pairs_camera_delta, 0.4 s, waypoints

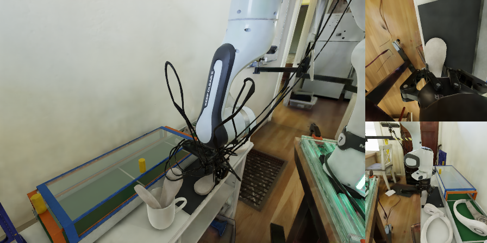R 115 222 695, 3 92 39, -66 -28 70, 49. Camera 514, 0 -91 -42

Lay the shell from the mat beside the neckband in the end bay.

position x=+15 y=-99 z=-2 rotation rx=+0.2 ry=-0.6 rz=-0.6 grip=-40
